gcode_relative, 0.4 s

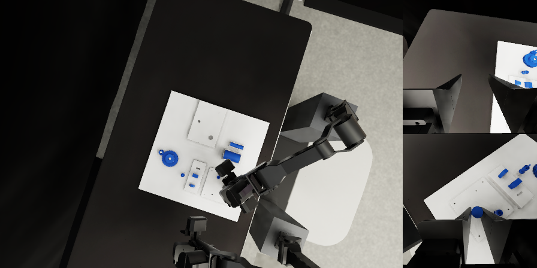R 276 149 46, 30 43 -85, 82 -57 0, 13. L 359 347 136, 55 15 -82, 26 -97 0, 50. Camera 414 40 1196, 2 -4 -100, -93 -38 0

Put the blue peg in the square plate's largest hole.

T1 G91 G1 X0.5 Y-0.3 Z-3.2 A0.0 B0.0 C0.0 S0.0
T2 G91 G1 X0.0 Y0.0 Z0.0 A0.0 B0.0 C0.0 S49.7
